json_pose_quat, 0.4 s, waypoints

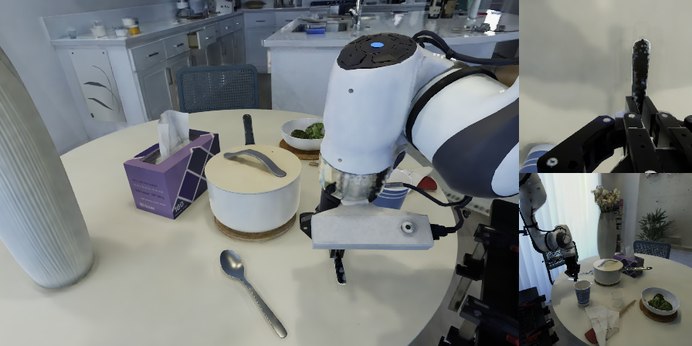R 422 122 50, 10 -18 -98, 86 52 -1, 12. Camera 302 503 435, 50 -70 -51, -82 -57 -3
{"arm": {"position": [0.422, 0.122, 0.050], "rotation": [0.087, 0.488, 0.867, -0.056], "gripper": 0.012}}

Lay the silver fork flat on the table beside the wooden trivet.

{"arm": {"position": [0.427, 0.144, 0.031], "rotation": [0.090, 0.500, 0.860, -0.053], "gripper": 0.000}}
